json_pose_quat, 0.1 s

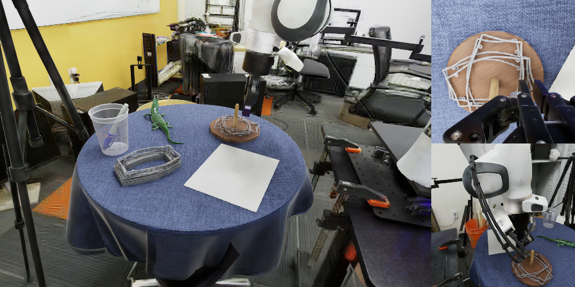R 448 -120 89, 9 1 -100, -10 99 0, 14. Camera 413 556 378, 15 -84 -52, -98 -21 6
{"arm": {"position": [0.448, -0.120, 0.089], "rotation": [0.044, -0.050, 0.998, 0.001], "gripper": 0.014}}

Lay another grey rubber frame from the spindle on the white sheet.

{"arm": {"position": [0.446, -0.120, 0.049], "rotation": [0.044, -0.062, 0.997, 0.003]}}
